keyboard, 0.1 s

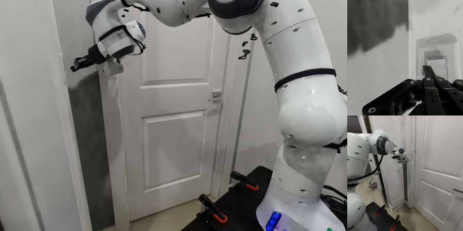R -423 97 817, -87 47 14, -16 0 -99, 0. Camera 587, 1 34 94, 100 -4 0

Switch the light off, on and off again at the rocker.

> a4 f2 s1
